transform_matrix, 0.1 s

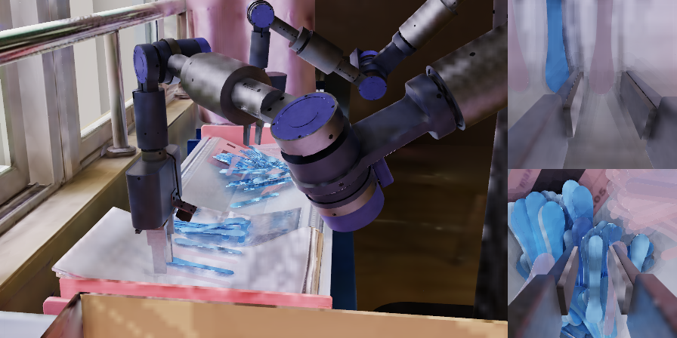R 522 -373 46, 8 -3 -100, -78 -62 -5, 25. L 575 281 26, -4 0 -100, -1 100 0, 31. Camera 316 1157 471, 12 -94 -31, -99 -13 0
right matrix: 0.619 -0.781 0.080 0.522 -0.782 -0.622 -0.027 -0.373 0.071 -0.046 -0.996 0.046; gripper: 0.025
left matrix: -0.999 -0.011 -0.039 0.575 -0.011 1.000 -0.001 0.281 0.039 -0.001 -0.999 0.026; gripper: 0.031

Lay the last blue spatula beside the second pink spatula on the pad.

right matrix: 0.615 -0.784 0.083 0.523 -0.785 -0.619 -0.029 -0.373 0.074 -0.047 -0.996 0.041
left matrix: -0.999 -0.011 -0.035 0.575 -0.011 1.000 -0.006 0.281 0.035 -0.005 -0.999 0.046; gripper: 0.030
